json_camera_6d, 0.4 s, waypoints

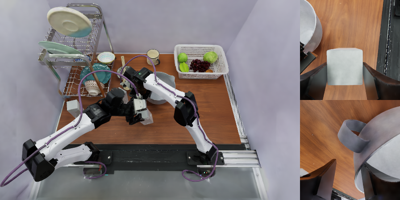R -24 -4 971, -5 32 94, 49 -81 31, 44. L -41 67 823, 83 7 55, 18 90 -39, 57. Camera 965, 1 -48 -88
{"right": {"position": [-0.024, -0.004, 0.971], "rotation": [-0.867, -0.484, 0.117, 0.495, -0.813, 0.307], "gripper": 0.044}, "left": {"position": [-0.041, 0.067, 0.823], "rotation": [0.524, -0.421, -0.741, 0.179, 0.904, -0.388], "gripper": 0.057}}

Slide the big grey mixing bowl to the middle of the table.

{"right": {"position": [-0.023, -0.035, 0.920], "rotation": [-0.857, -0.504, -0.106, 0.444, -0.827, 0.345], "gripper": 0.045}, "left": {"position": [-0.041, 0.067, 0.823], "rotation": [0.523, -0.422, -0.741, 0.180, 0.904, -0.387], "gripper": 0.016}}
